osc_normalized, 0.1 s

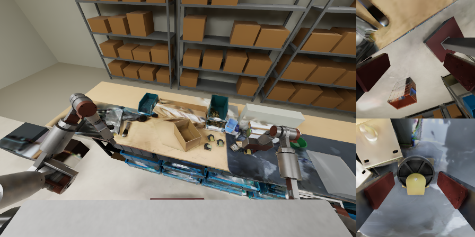R 472 -519 26, 14 -3 -99, -14 -99 1, 67. L 465 409 199, -1 -4 -100, -69 -72 4, 84. Base. Camera 63 0 830, 67 -1 -74, 0 -100 1

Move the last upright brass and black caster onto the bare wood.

[0.018, -0.001, -0.015, 0.000, 0.000, 0.000, -0.60, 0.000, 0.000, 0.000, 0.000, 0.000, 0.000, -1.00, 0.000, 0.000, 0.000]
